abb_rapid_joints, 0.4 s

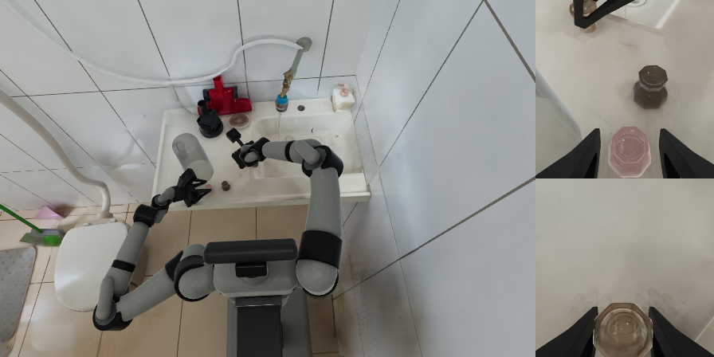R joints -91 8 -106 -73 115 16 8, 497 72 25, 43 38 -82, 66 -76 -1, 34. L joints 51 72 61 -144 57 22 -49, 358 198 42, 44 -76 -47, -87 -49 -2, 39. Camera -142 -41 1028, 47 1 -88, -3 -100 -2
T_ROB_R: MoveAbsJ [-91.4,7.6,-106.2,-73.2,114.6,15.8,8.2], vmax, fine, tool0;
T_ROB_R: g_MoveTo 33.6;
T_ROB_L: MoveAbsJ [51.0,71.7,60.7,-143.6,57.3,21.7,-48.9], vmax, fine, tool0;
T_ROB_L: g_MoveTo 38.6;

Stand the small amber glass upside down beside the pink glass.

T_ROB_R: MoveAbsJ [-100.6,16.8,-100.9,-80.7,118.5,22.2,-1.5], vmax, fine, tool0;
T_ROB_R: g_MoveTo 0.0;
T_ROB_L: MoveAbsJ [47.2,63.5,73.1,-141.9,63.9,23.6,-66.5], vmax, fine, tool0;
T_ROB_L: g_MoveTo 40.2;
